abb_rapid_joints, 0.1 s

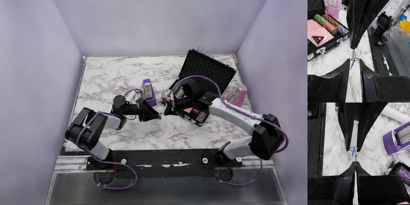R joints 39 79 55 -22 -40 -35, 211 -9 163, 0 84 -54, 100 1 0, 1. L joints -25 90 23 69 66 -21, 207 35 153, -3 -100 0, -94 2 34, 19. Camera -171 60 941, 50 -1 -87, -2 -100 0
T_ROB_R: MoveAbsJ [38.8,79.1,55.5,-21.8,-40.2,-34.6], vmax, fine, tool0;
T_ROB_R: g_MoveTo 1.2;
T_ROB_L: MoveAbsJ [-24.9,89.7,22.8,69.3,66.4,-21.5], vmax, fine, tool0;
T_ROB_L: g_MoveTo 19.0;

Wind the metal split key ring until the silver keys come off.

T_ROB_R: MoveAbsJ [38.8,79.3,55.6,-22.2,-40.7,-34.8], vmax, fine, tool0;
T_ROB_R: g_MoveTo 0.0;
T_ROB_L: MoveAbsJ [-23.1,94.5,24.4,73.1,66.7,-42.6], vmax, fine, tool0;
T_ROB_L: g_MoveTo 6.9;
